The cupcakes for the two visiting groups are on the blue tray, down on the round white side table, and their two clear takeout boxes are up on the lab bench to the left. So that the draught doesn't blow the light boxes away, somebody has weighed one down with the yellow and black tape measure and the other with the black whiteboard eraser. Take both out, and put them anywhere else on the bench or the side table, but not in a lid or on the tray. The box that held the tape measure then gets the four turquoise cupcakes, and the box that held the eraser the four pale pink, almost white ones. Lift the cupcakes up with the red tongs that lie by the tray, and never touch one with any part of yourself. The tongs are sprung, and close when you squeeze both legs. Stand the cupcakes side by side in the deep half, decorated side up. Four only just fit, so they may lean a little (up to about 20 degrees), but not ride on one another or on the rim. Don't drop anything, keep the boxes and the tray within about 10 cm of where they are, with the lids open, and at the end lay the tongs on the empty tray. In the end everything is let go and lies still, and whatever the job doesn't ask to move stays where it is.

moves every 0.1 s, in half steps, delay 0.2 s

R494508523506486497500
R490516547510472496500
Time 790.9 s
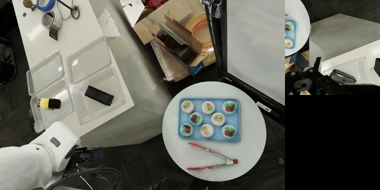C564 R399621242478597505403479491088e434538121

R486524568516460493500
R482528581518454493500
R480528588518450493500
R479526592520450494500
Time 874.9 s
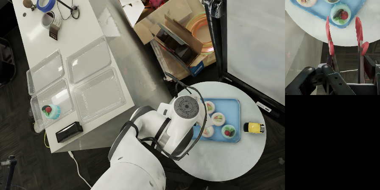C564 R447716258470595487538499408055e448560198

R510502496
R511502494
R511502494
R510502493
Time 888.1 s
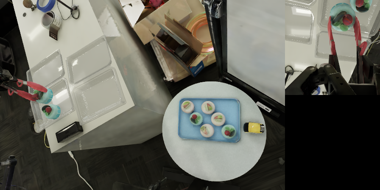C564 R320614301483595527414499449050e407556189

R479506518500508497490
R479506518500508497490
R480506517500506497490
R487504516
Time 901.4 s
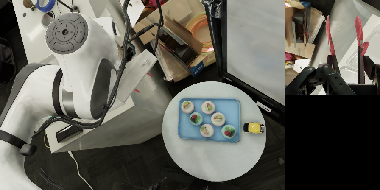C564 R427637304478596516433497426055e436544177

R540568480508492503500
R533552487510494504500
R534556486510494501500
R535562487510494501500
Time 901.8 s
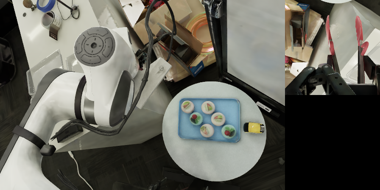C564 R431646300477596515436497424055e438544177

R537574483510494501500
R531558492510496501500
R534564492510494501500
R535568490510494501500
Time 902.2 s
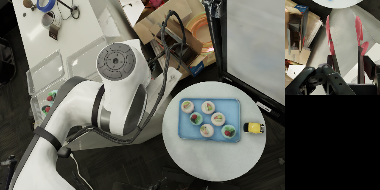C564 R435655295476596515438497422055e439544178

R540580486510494501500
R535562493507496501500
R537566492507496501500
R538570493508494500500
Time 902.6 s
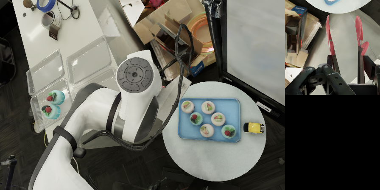C564 R439665291475596514440497420055e440545179

R541580487510494501500
R535564493508496500500
R537568492508496500500
R537570492510494499500
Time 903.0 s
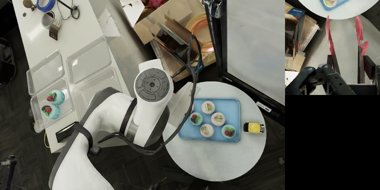C564 R443675287474596513443496418055e442546182

R541580487510494499500
R535564493508496500500
R535568490508496500500
R538572490508494500500
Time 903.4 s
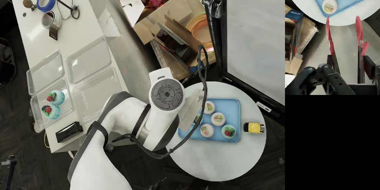C564 R447684283474596513446496416055e444549185

R541582484508494497500
R534566492508496497500
R535570490508496497500
R537572489507494499500
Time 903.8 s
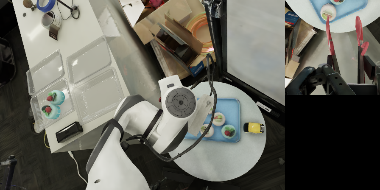C564 R451694279473595512448496414055e447552189

R541578484507494499500
R538566490507496499500
R535562493508498497500
R531554497508498497500
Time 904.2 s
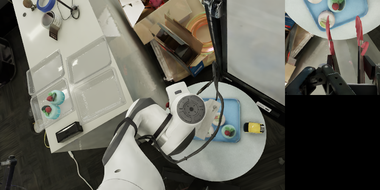C564 R454703275472595511452496413055e451556193

R530548499508498497500
R528542500508498497500
R527538501507498496500
R524532504507500496500
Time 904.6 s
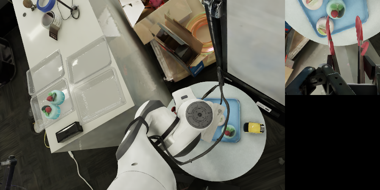C564 R457710273471595511453496412055e454559195

R523528506507500496500
R523526508508500497500
R524526507508500497500
R524528507506500497500
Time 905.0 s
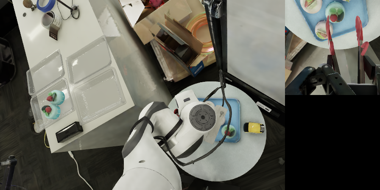C564 R458713272471595511454496411055e456560197

R523524508506502497500
R520518511507502496500
R520514514507502496500
R518512516507502496500
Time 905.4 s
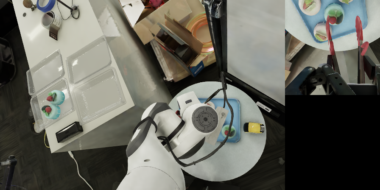C564 R458715270471595511455496411055e457561197

R518510516507502496500
R518510516507502496500
R516510513506500497500
R510508510
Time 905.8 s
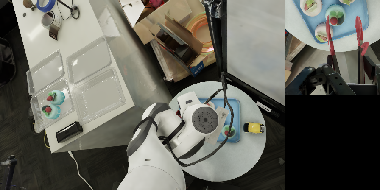C564 R459715271472595512454498411055e457562198

R506506506
R501502504
hold
hold
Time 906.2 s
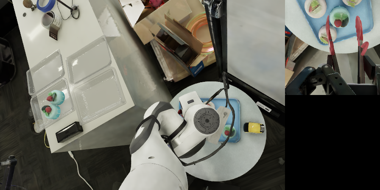C564 R461717272473595514454500411055e458563198

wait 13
R487516507
R472536517
R472556517
R477570517
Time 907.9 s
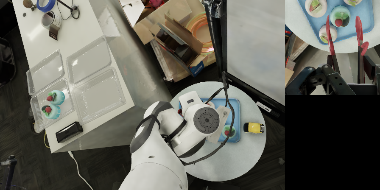C564 R460717273472595514455500411055e458564199

R487574516
R496560516
R500552517
R500544517
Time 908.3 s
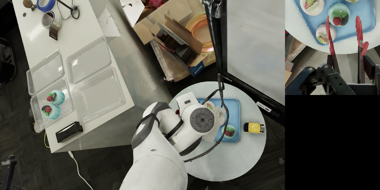C564 R457725273472595513454499411055e459568202

R499540516
R499538513
R499536513
R499536513
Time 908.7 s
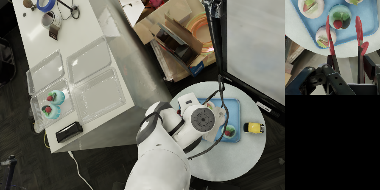C564 R457729273472595513454499411055e460572205

R499534513
R500532511
R500526511
R500522511
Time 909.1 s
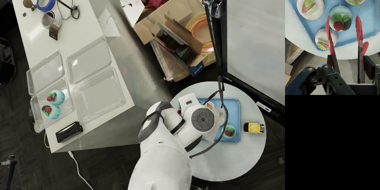C564 R457732274473595513454499411055e461574206

R500516511
R499514510
R499514510
R499514507
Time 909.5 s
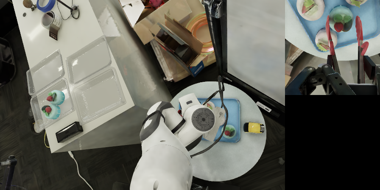C564 R457733274473595513454499411055e461576207

R499514507
R500510506
R500506503
hold
hold
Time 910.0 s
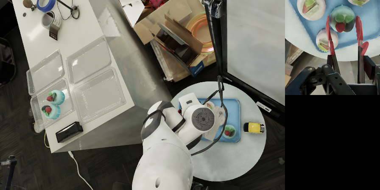C564 R457734275473595514454500411055e461577208

hold
hold
R500498500500500500481
R500498500500500500481
R500498500500500500483
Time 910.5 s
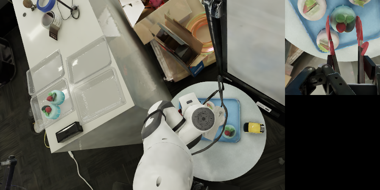C564 R457735275473595514454500411053e461577208

R499498499500500500485
R499498499500500500486
R499498499500500500486
R501498499
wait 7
R500452497
R500406497
R496366499
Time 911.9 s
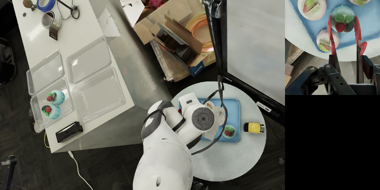C564 R457734276473595514454500411050e461575207

R487338493
R475332497494502503490
R463334500493502501490
R452344506492500500490
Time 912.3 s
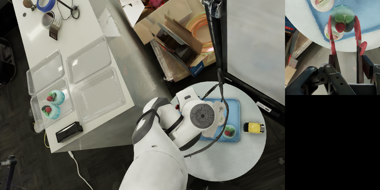C564 R457715280472594517455503411050e456565200

R448354510490500499490
R448362513489500497490
R450366516489500497490
R455366520490502499490
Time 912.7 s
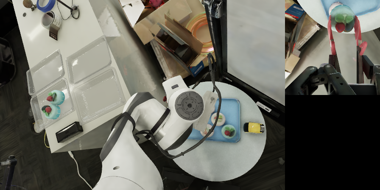C564 R450692285471594517456503410050e448553190

R458366525490502499490
R460366531492502497490
R462366533492502497490
R462366535492502497490
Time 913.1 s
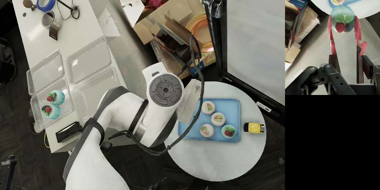C564 R442672291471594517457502410050e443547182

R462368535492502497490
R463370537490502496490
R463370540490502496490
R460372540490502496490
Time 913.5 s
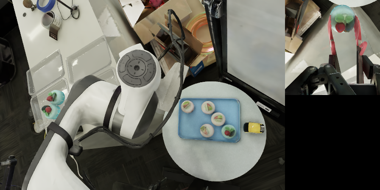C564 R434651297470594517458503409050e440544177

R456376541490504496490
R443382537490504496490
R432388534492504494490
R415402528492504494490
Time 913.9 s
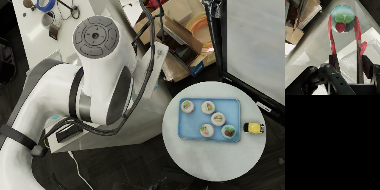C564 R426631303469594516459502409050e437543176

R402412524492504494490
R405438516492504494490
R412460511490504493490
R421476508490504493490
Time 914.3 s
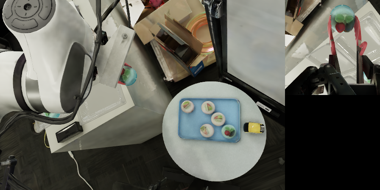C564 R410615306469594516460502408050e435543176

R452492508490506493490
R451498507493506493490
R445502504493506493490
R431502501493506493490
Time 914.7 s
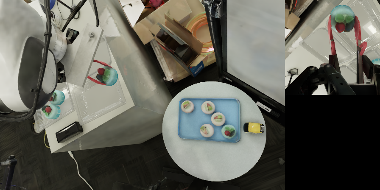C564 R397611306469594515461501408050e432543177

R448504504493506493490
R443506503494506494490
R439510504496506493490
R429512503496506493490
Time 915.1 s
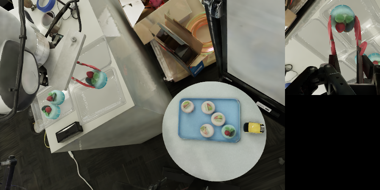C564 R386610304469594513462500408050e430544177

R445512507496508493490
R441510508497508494490
R438510511499508493490
R425512510500508494490
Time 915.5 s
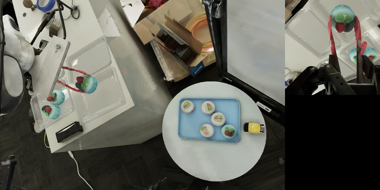C564 R375610301469594511463499407050e428544178

R443512514500508494490
R439512513500508494490
R436512513500508494490
R424510511500508494490
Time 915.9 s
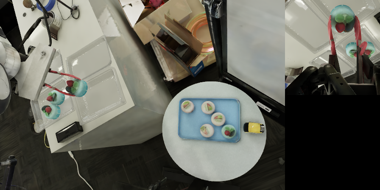C564 R364611299469594511463499407050e425545179

R441510514500506494490
R436510513500506494490
R432512514500508494490
R421512514500508494490
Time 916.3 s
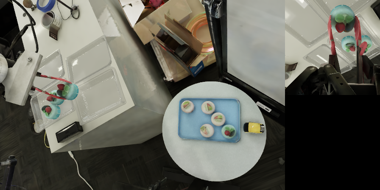C564 R353611297469594511464499407050e423546180

R439512516500508494490
R434512516500508494490
R431512516500508494490
R418512514501508496490
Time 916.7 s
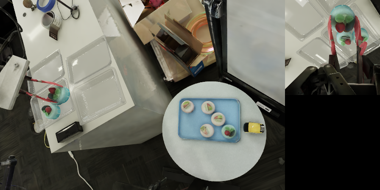C564 R342611296469595510464498407050e420548183

R436512516501508496490
R434512516500508494490
R429512517500508494490
R418510514500508494490
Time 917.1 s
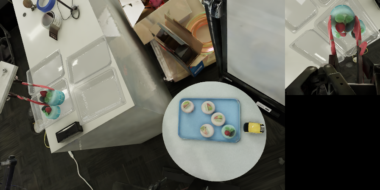C564 R331612294469595510464499407050e416550185

R436512513500508494490
R434514513500508494490
R431514510499508493490
R425512510499508493490
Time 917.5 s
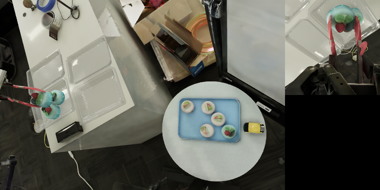C564 R320612293469594511464499407050e411554188

R439512510499508493490
R446514511499508493490
R458514514499508493490
R465512516499508493490
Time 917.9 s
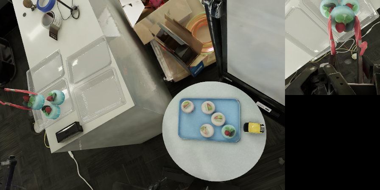C564 R309612291468594512465500406050e406558190

R469512514499508493490
R475512514499508493490
R480514514499508493490
R484514516497508492490
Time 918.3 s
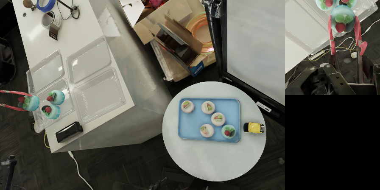C564 R303612290468594511465499406050e403561192

R487514516497508492490
R487514516500510492490
R487514516500510492490
R494514514500510492490
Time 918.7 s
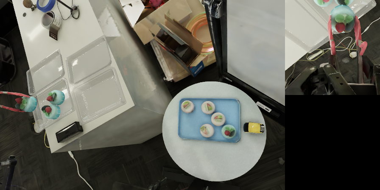C564 R299612290468594510466498406050e400564194

R500514514500510492490
R506514517500510492490
R510514516500510492490
R510514516500508492490
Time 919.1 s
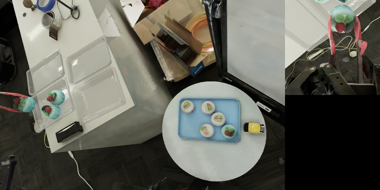C564 R297612290467594510465498406050e399565195

R511514514500508492490
R507510513500508492490
R503506511500506494490
R499502507
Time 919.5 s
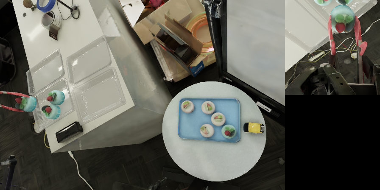C564 R299614291471595511463499407050e398567195

R499498504
hold
hold
R503498497
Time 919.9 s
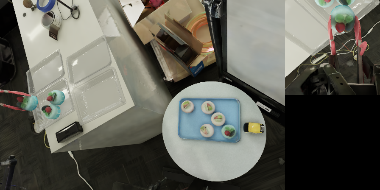C564 R298614292472595511461500408050e397569196

hold
R501502496
R501500496
R501502496
R501502496
R501502496
R501502496
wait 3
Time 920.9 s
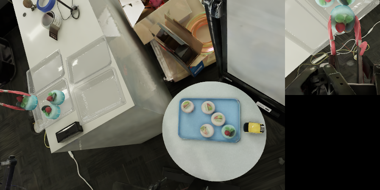C564 R298614292472595511461500408050e396569196

hold
R501496499
R501496499
R501496501
hold
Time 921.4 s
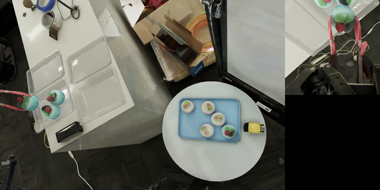C564 R298614292472595511462500408050e397569196

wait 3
R486508508
R470514516
R467530518
R466546520
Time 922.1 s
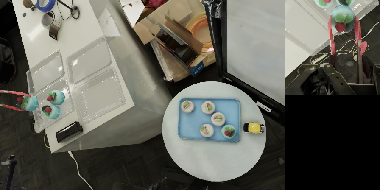C564 R298614292472595511462500408050e396569196

R475560517
R479564518
R483554517
R487546513
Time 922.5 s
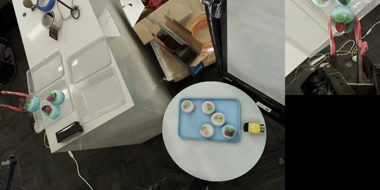C564 R295621292472596510462498408050e395572197

R490540510
R492536508
R494526508
R494522508
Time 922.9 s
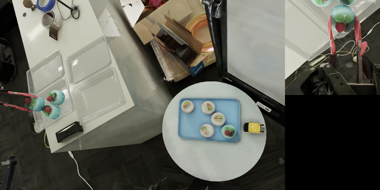C564 R295627293472595510462498408050e395573198

R494520508
R496520507
R496522507
R497524508
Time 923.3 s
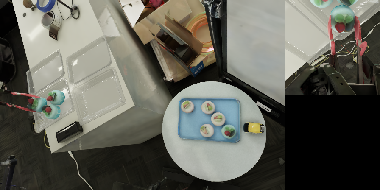C564 R294630293472595510462499408050e395573198

R497524508
R499518507
R497510508
R496506507
